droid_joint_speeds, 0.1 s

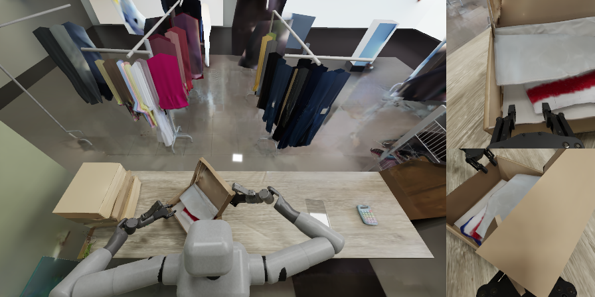R joints 83 73 -93 -119 66 23 33, 361 -67 205, 18 81 -56, 97 -22 -1, 0. L joints -67 106 103 -115 -62 -10 -32, 338 289 108, 55 -68 -49, -77 -63 1, 41. Camera -49 -28 1214, 63 -1 -78, 0 -100 1

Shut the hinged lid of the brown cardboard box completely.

[0.08, -0.23, 0.03, -0.05, 0.05, 0.19, -0.02, 1.00, 0.00, 0.00, 0.00, 0.00, 0.00, 0.00, 0.00, 0.45]
